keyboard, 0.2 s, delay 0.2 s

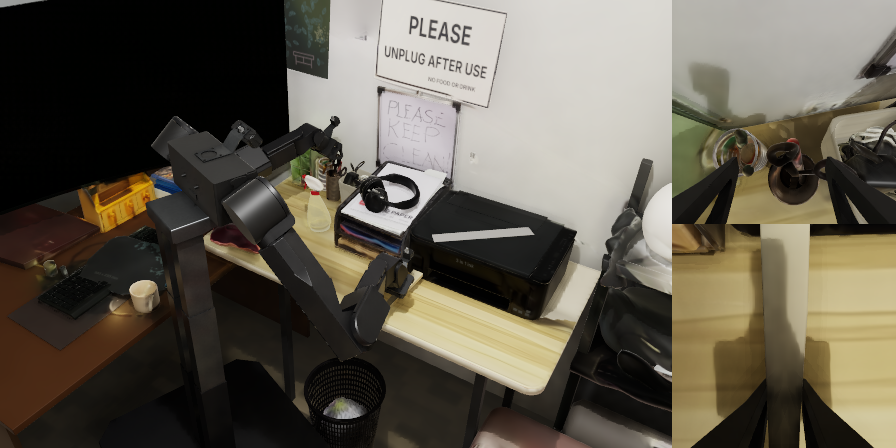R 187 1222 1418, 25 90 35, 83 0 -56, 24. L -8 1071 2024, 47 71 53, 72 5 -70, 67. Camera 1255, 0 56 83, 100 0 0

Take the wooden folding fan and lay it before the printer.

R> z21 L> d2 f6 w6 x20
